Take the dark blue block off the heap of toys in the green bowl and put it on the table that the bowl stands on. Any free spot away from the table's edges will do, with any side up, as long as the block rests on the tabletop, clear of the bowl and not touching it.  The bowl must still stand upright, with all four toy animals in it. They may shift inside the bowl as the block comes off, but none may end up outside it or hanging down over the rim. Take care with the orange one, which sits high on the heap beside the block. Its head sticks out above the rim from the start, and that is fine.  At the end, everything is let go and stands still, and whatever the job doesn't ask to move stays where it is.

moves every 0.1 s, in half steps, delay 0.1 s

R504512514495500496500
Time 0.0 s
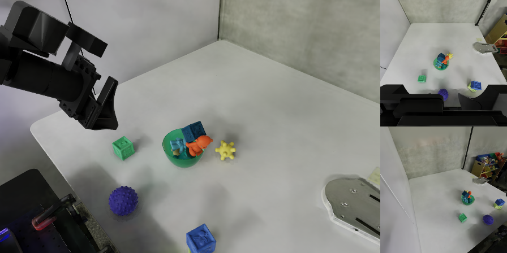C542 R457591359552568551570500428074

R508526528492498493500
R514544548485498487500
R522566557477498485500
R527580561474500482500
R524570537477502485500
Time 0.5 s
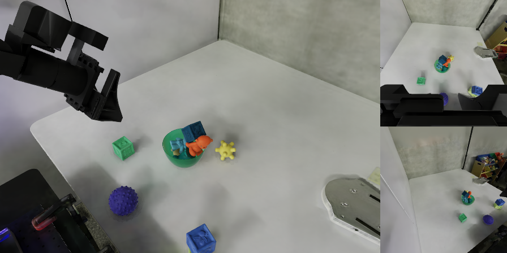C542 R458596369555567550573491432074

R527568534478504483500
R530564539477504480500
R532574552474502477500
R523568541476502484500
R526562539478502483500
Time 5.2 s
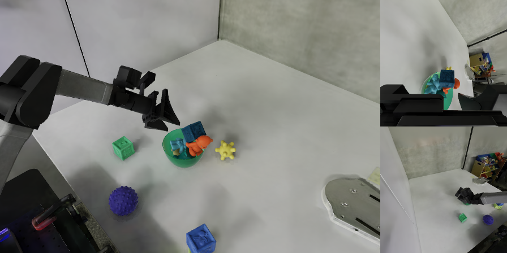C542 R487646412582553522557428460074

hold
R512496502
R525498501503500497500
R544502505
R560508510506500495500
R565516520506500494500
R558522522506498494500
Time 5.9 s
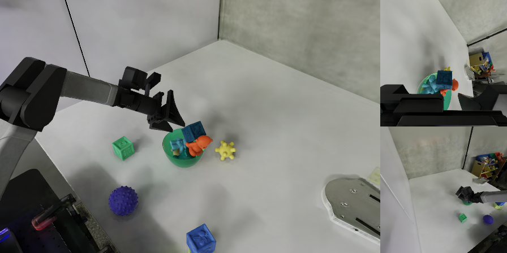C542 R494647411582553521556428459074

R541520523504496495500
R532516525506496495500
R529508528506496494500
R530504526508498494500
R529504521506498494500
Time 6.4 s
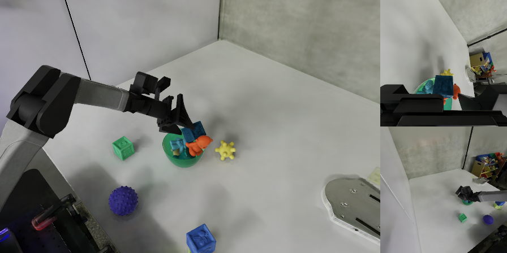C542 R500651413583552522556428459074

R526506516506498494500
R526508516506498495500
R524508518506498495500
R524506518506498495500
R520504517504498495500
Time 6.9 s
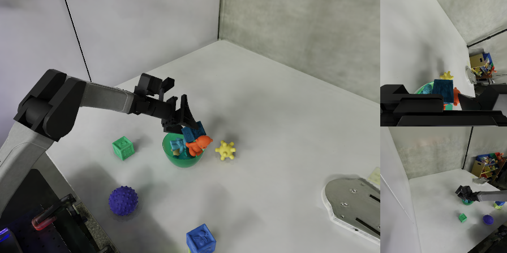C542 R503653414583551523556428458074

R515502513504500495500
R512502514504500495500
R511500512
R509500511
R510500509
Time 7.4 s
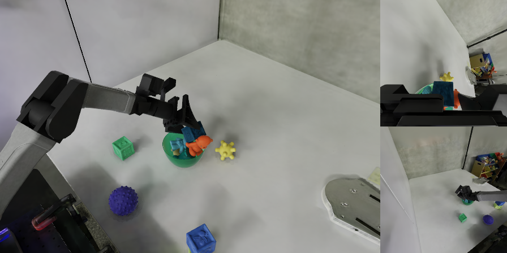C542 R504653415583551523556428458074

R510502509
R508500509
R506500506
R504498501
R502496501
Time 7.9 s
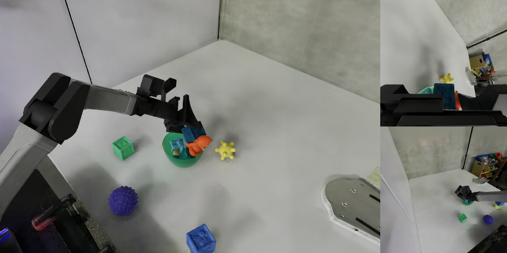C542 R505654416583550524555428458074

R502496499
hold
hold
hold
R501498498500500500460
R501498498500500500460
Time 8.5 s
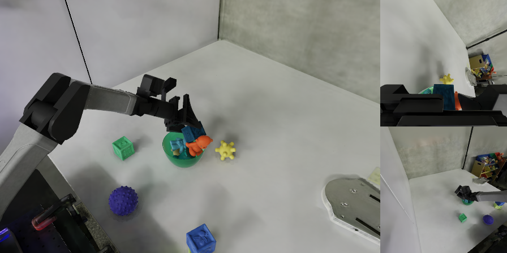C542 R505653416584549524555428457068

R499500498500500500460
R501498498500500500460
R499498498500500500460
R499500498500500500460
R499498498500500500460
